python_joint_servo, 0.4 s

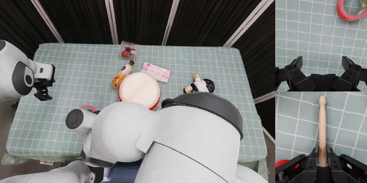R joints 48 16 11 -145 -15 156 109, 221 131 25, 2 -8 -100, -99 -15 0, 14. L joints 6 -9 12 -151 3 142 58, 403 374 156, 0 0 -100, -100 -5 0, 85. Camera 116 -46 848, 37 -1 -93, -1 -100 1
right.servo_j([0.830, 0.278, 0.200, -2.526, -0.268, 2.722, 1.909])
right.gripper.move(0.014)
left.servo_j([0.103, -0.156, 0.206, -2.633, 0.049, 2.474, 1.004])
left.gripper.move(0.085)

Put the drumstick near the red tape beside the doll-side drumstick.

right.servo_j([0.763, 0.090, 0.236, -2.677, -0.159, 2.693, 1.716])
right.gripper.move(0.000)
